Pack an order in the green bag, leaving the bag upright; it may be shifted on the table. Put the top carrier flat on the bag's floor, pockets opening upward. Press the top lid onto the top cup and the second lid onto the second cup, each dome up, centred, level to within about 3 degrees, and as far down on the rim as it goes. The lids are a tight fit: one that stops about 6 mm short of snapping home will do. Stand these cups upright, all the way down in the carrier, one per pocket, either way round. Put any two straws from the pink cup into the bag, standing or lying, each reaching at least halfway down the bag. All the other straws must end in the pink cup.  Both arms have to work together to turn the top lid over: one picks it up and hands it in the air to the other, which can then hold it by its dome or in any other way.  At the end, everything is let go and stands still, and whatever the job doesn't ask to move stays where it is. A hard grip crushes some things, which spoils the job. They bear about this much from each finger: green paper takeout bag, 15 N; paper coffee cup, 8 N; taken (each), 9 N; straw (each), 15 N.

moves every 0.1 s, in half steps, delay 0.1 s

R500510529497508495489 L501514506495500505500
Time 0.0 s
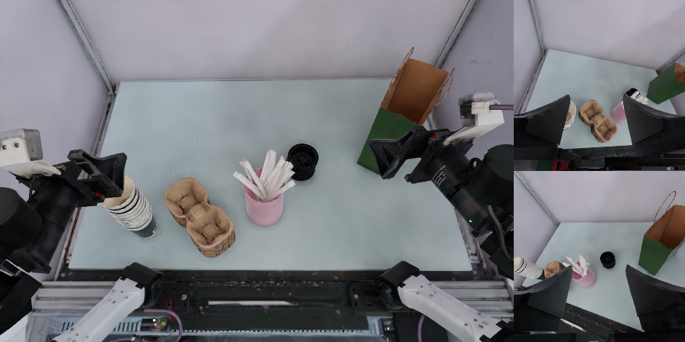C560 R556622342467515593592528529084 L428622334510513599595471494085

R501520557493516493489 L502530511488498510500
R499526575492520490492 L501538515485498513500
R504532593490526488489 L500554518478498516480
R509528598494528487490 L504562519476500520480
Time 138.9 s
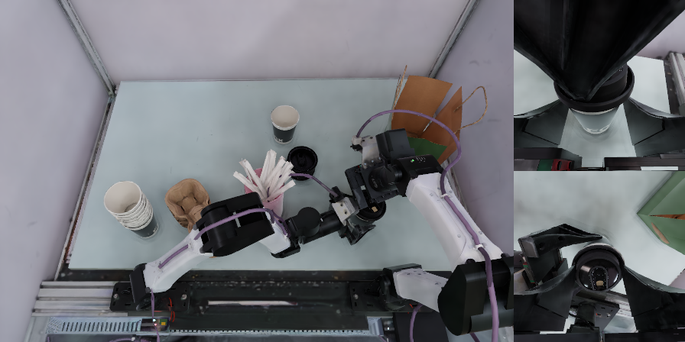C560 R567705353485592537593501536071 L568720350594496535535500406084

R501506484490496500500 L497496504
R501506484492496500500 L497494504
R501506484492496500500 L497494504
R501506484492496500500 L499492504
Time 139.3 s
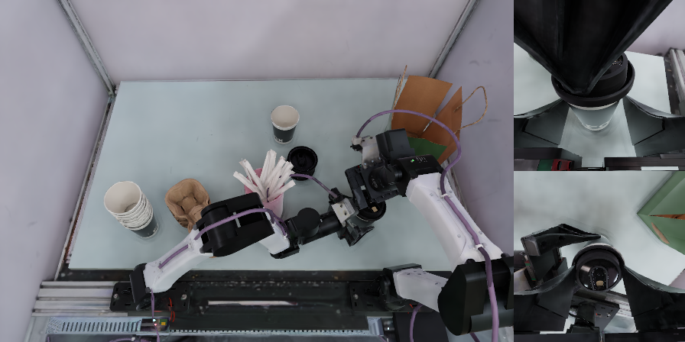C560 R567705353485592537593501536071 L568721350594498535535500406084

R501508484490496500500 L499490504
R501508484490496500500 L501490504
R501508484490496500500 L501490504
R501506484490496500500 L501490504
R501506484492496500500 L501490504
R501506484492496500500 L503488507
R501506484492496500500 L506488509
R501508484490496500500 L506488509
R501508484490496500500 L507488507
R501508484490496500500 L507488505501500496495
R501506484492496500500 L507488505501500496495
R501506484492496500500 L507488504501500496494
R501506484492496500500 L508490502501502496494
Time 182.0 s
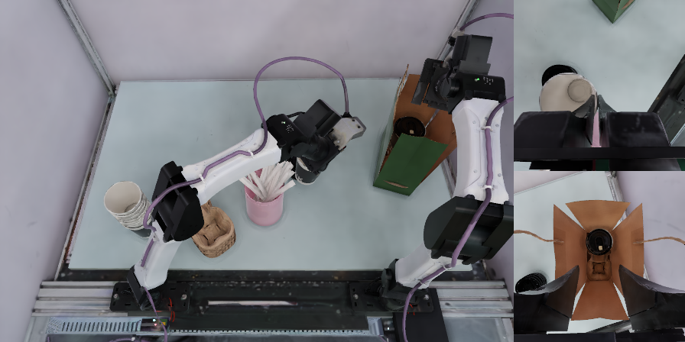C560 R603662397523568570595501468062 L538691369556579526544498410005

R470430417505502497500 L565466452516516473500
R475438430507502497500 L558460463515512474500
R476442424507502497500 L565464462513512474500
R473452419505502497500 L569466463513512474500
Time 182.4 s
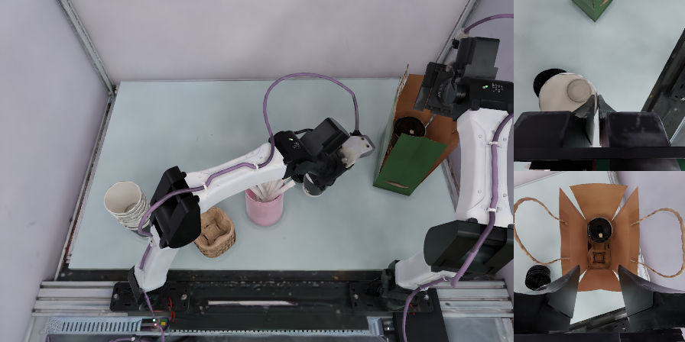C560 R599656387523569569595501468060 L542695360558578522538498407005

R469458408500502498500 L574472456511514474500
R474466424 L568464465511512474500
R486476448 L580464465511512474500
R495484475 L590470467509512473500
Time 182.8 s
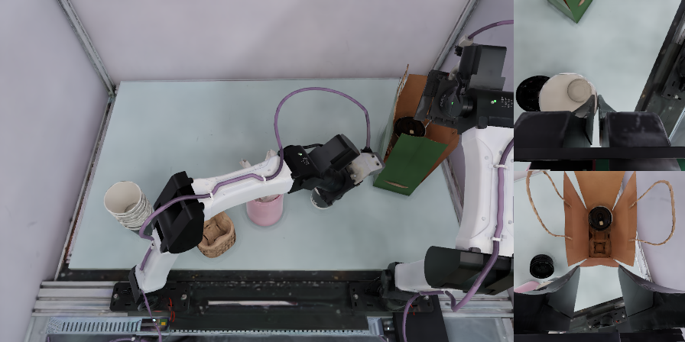C560 R595651376522569569595501468060 L547698351560578518531498405005

R498490489 L597478464509514475500
R499490496 L591480475509510477500
R500488498505502495500 L589480481507510477500
R500486498505502495500 L584472490507506477500
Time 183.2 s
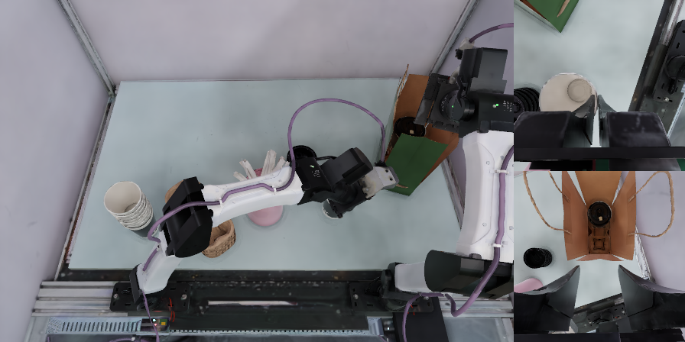C560 R595651374522570568595501468060 L554700344562577514524498403005

R500486498505502497500 L583466494507506477500
R500488498507502497500 L576468495507504477500
R502488498506502499500 L567472491506504481500
R500488498 L559476491503504482500
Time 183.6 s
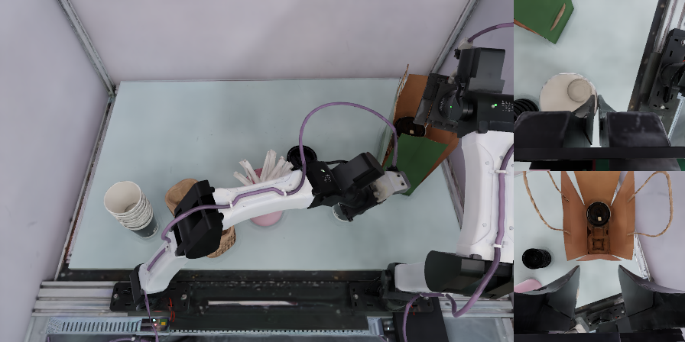C560 R595650374524569568594500467060 L560700342564576513522499402005

R500494502 L556474495503504482500
R501500506 L554474496503502482500
R500502508 L552474496503502482500
R500502508 L552474494503504482500
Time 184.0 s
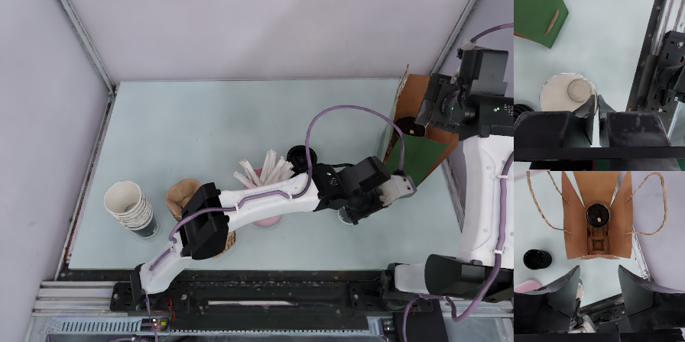C560 R595649373524568569594500466060 L563701341564576512520499402005

R501502506 L548474495503502482500
R501502504 L543474500503502482500
R499504504 L538472501503500482500
R500504502 L538470503503500482500
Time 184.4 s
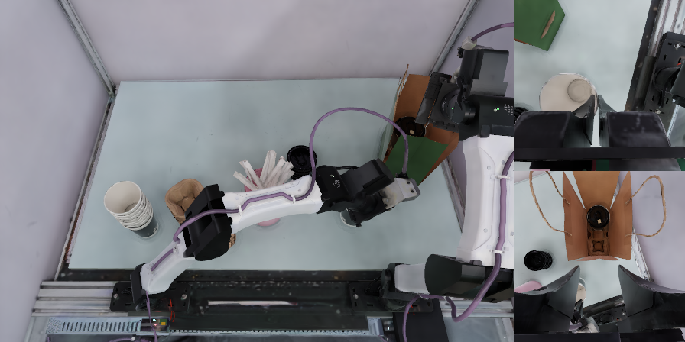C560 R595649373524567570594501466060 L565702340564576512519499402005

R500504502 L538470503503500482500
R500506502 L538470503503500482500
R500504502 L536472503505500483500
R500504502 L530478504505502485500
R500504502 L524484505504500489500
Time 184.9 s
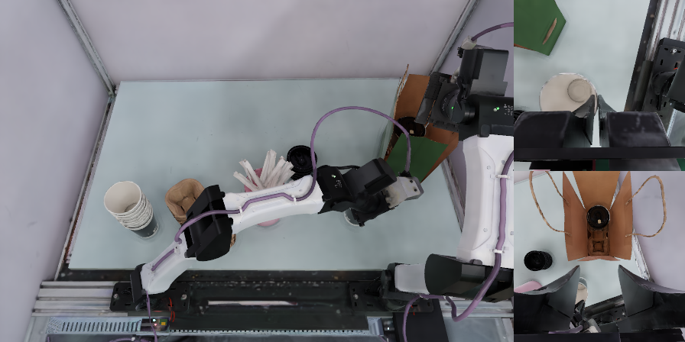C560 R595649374524567570594501466060 L567700339567573512519499402005

L515490505502500492500
L507494505
hold
hold
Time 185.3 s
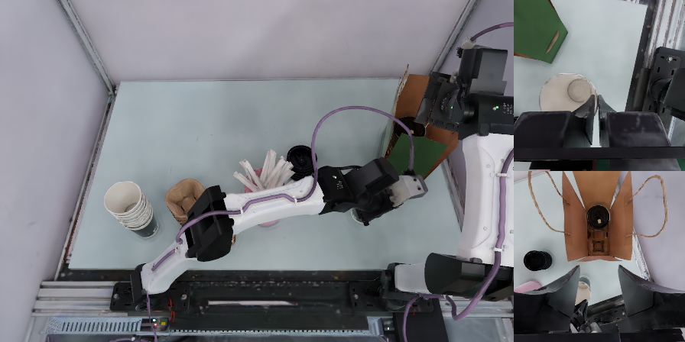C560 R595649374524568569594500466060 L570698340570570513519499402005

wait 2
L496518501497500505500
L496534501494500509500
L496536499492502509500
L492544498491502513500
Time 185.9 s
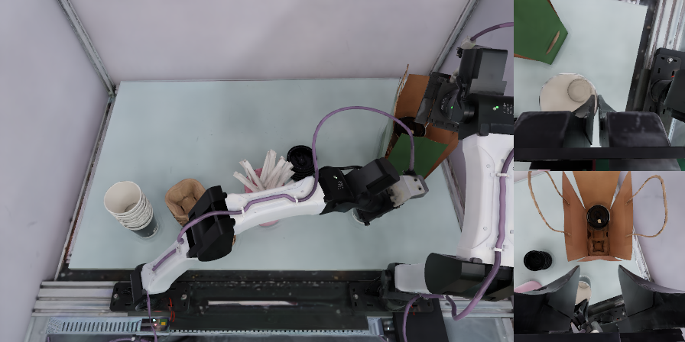C560 R595649374524568569594501466060 L571699340570570513519499402005

L486542497489502512500
L485536501492500511500
L485530501492500511500
L485528503492500509500
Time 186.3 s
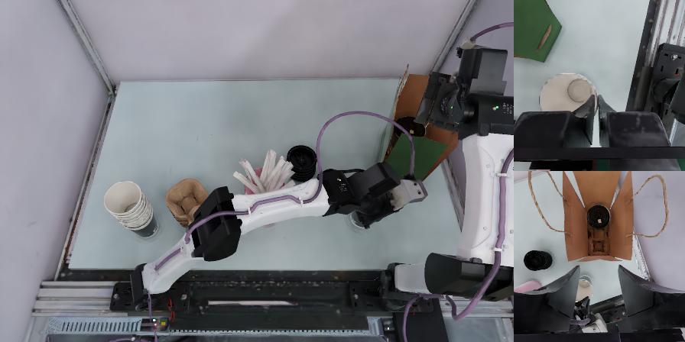C560 R595649374524568569594501467060 L571704339568573510518497402005

L485532503492500509500
L485532505495500507500
L482534507495498507500
L482536507495498507500
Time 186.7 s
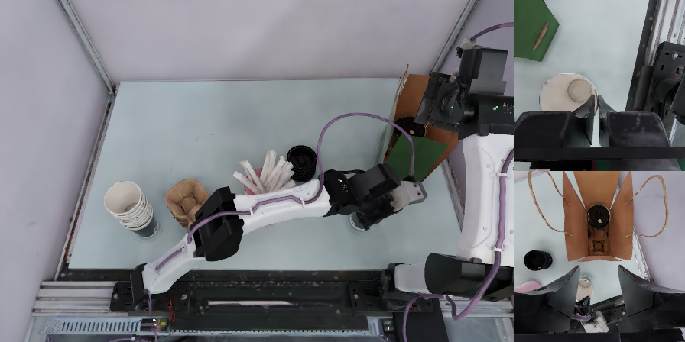C560 R595649374524568569594501467060 L571706339567573509518496402005

L482534507495498507500
L486524507495498505500
L488520508497500505513
L486520507497500505513
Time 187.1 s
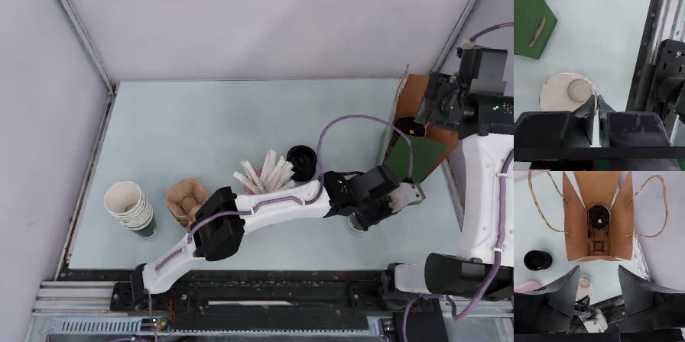C560 R595649374524568569594501467060 L570708339567574509518496402006

L489518506497500505510
L489518504
L494510499
L497508495
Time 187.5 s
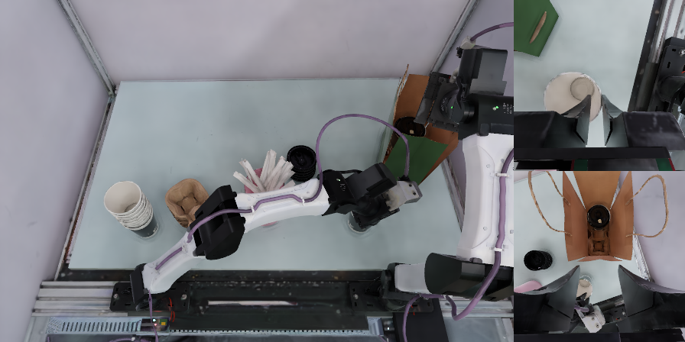C560 R595649374524568569594501467060 L569709340566575508519495402017

L496504497
L496504497
L496504497
L496504497
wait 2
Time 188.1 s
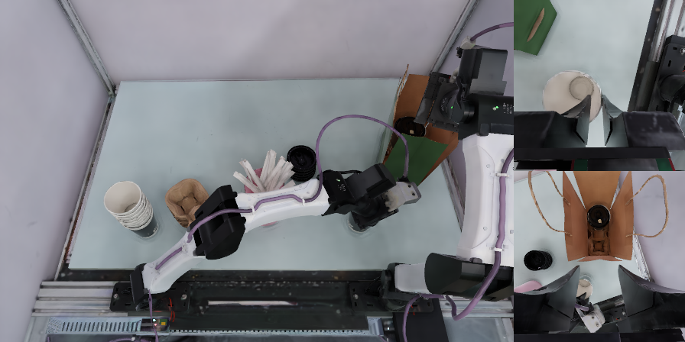C560 R595649374524568569594501467060 L569710340565575508519494402017

hold
L497454505507500493500
L493410513513500486500
L482400539515500487500
L473390564515498487500
L465382587515498485500
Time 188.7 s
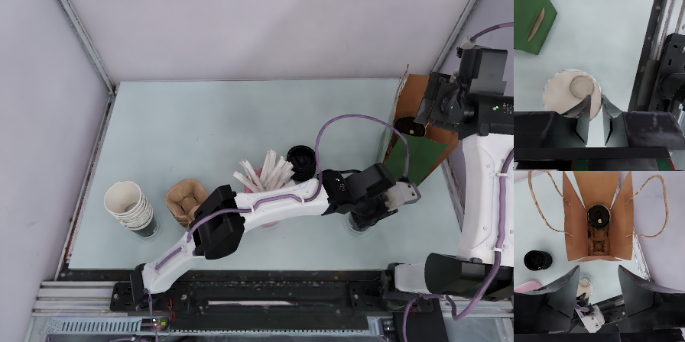C560 R595649374524568569594501467060 L568709341565576508518495402017

L473392574513498484500
L472392570513500484500
L472392562513502486500
L467386565513504486500
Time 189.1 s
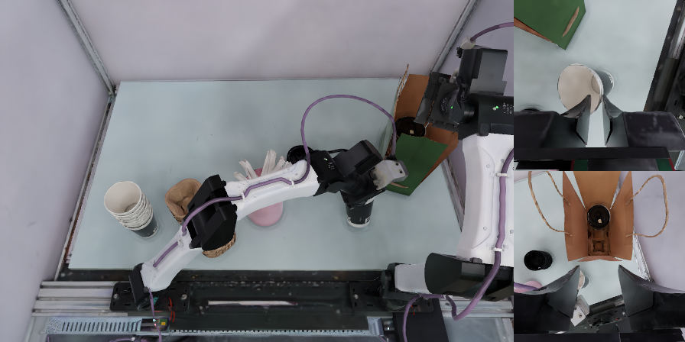C560 R595649374524568569594501467060 L562705353564576513521498402017

L475390554511504484500
L465396562511502486500
L458402559511502488500
L453396562511504488500
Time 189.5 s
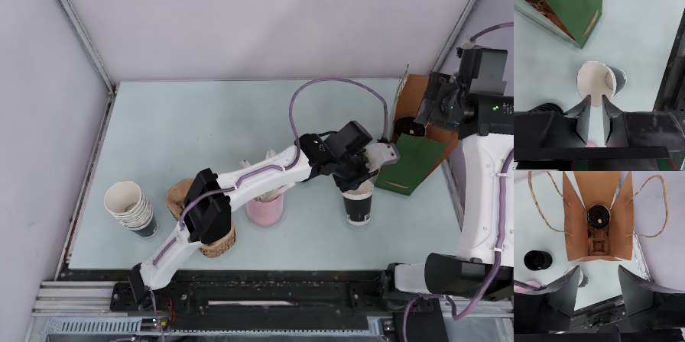C560 R595649374524568569594501467060 L558700363565575514522499402017

L464402550511504486500
L457402551513504486500
L453406552513504488500
L446404555513506488500
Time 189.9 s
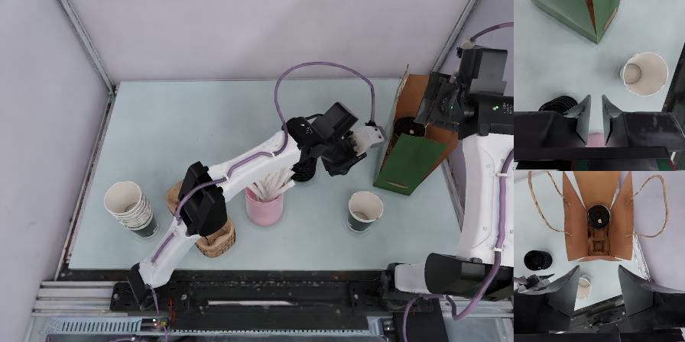C560 R595649374524568569594501467060 L551697372564575515522500403017

L457404544513504486500
L451408550513504488500
L448416549512504490500
L441418553510504490500
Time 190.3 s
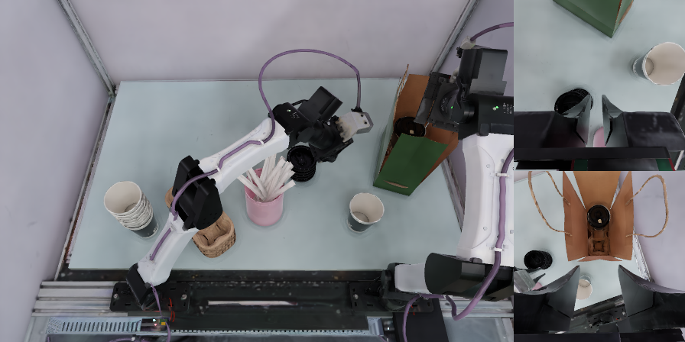C560 R595649374524568569594501467060 L544694380564575516523501403017

L453426544510504490500
L448444545508504491500
L449458541507504493500
L446468544507506495500
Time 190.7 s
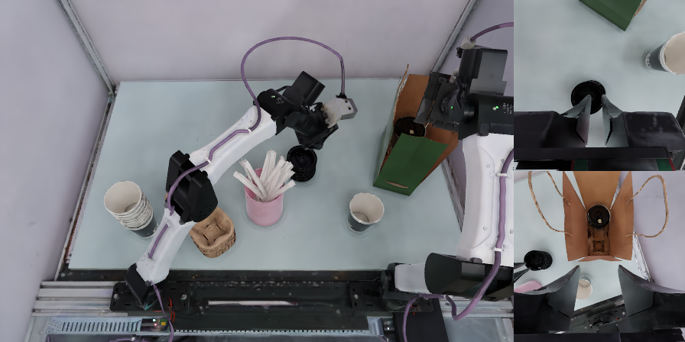C560 R595649374524568569594501467060 L536692389564575517524502403017

L457468534507504495500
L457492530502504498513
L460514525500506502513
L461530521497506504510
